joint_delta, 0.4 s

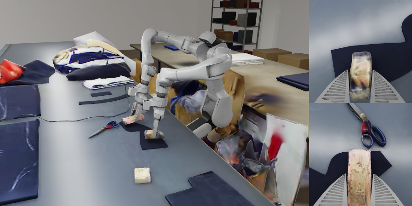R joints 43 -40 -134 -122 152 -5 -51, 489 -93 57, 33 5 -94, 13 -99 0, 60. L joints -27 62 110 -117 -144 48 56, 444 191 60, 15 -5 -99, -33 -94 0, 56. Camera 945 1637 812, -31 -89 -34, -94 33 0

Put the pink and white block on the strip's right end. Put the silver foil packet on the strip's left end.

R511510441469477556529459 L500562552417552456490460
